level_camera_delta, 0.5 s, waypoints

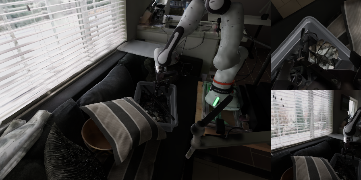R 203 748 966, 8 91 -40, -86 -14 -49, 88. Camera 1080, 0 59 81, 100 0 0

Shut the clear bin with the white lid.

R501477556462599462499
